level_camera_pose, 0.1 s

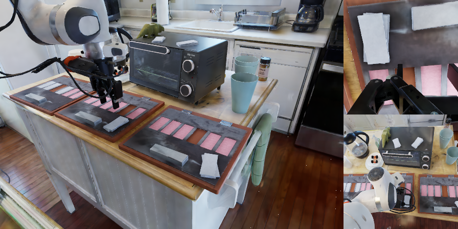R -230 356 661, 0 100 -2, -78 1 62, 67. Camera 410, -2 52 85, 100 3 0
R442589415500600498422501562067

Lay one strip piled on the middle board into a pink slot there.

R445588416500600500421501561066
